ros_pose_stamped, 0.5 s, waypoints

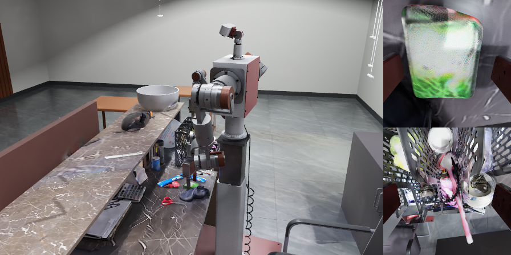R 394 -430 295, 2 -1 -100, 0 -100 1, 84. L 253 -12 33, -1 1 -100, -6 -100 -1, 76. Camera -429 1654 1043, 36 -87 -34, -93 -38 0
right_pose: {position: {x: 0.3942, y: -0.4299, z: 0.2948}, orientation: {x: 1.000, y: 0.002, z: 0.010, w: 0.003}}
right_gripper: {position: 0.0840}
left_pose: {position: {x: 0.2525, y: -0.0122, z: 0.0327}, orientation: {x: -1.000, y: 0.031, z: 0.003, w: 0.005}}
left_gripper: {position: 0.0757}

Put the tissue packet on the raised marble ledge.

left_pose: {position: {x: 0.2526, y: -0.0114, z: 0.0139}, orientation: {x: -1.000, y: 0.029, z: 0.004, w: 0.006}}
left_gripper: {position: 0.0684}
